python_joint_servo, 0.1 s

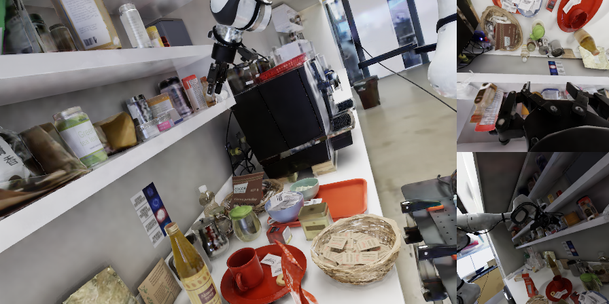R joints -46 0 23 -105 25 136 -39, 655 -216 535, 61 7 -79, -8 100 3, 88. Camera 253 757 551, 39 -90 -20, -88 -30 -37
arm.servo_j([-0.800, -0.007, 0.407, -1.840, 0.437, 2.372, -0.685])
arm.gripper.move(0.088)

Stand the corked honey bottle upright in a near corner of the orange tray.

arm.servo_j([-1.056, 0.158, 0.557, -1.656, 0.522, 2.424, -0.858])
